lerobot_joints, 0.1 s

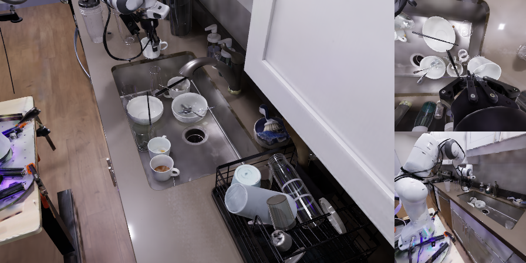R joints 13 37 8 -90 -3 134 17, 687 257 83, 9 9 -99, -9 99 8, 6. Camera 404 -938 805, 26 65 -72, 93 -38 0
{"j1.pos": 13.5, "j2.pos": 37.0, "j3.pos": 7.5, "j4.pos": -90.1, "j5.pos": -3.2, "j6.pos": 134.4, "j7.pos": 17.3, "grip.pos": 6}

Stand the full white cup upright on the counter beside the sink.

{"j1.pos": 16.8, "j2.pos": 43.6, "j3.pos": 7.9, "j4.pos": -78.3, "j5.pos": -4.2, "j6.pos": 131.3, "j7.pos": 19.0, "grip.pos": 0}
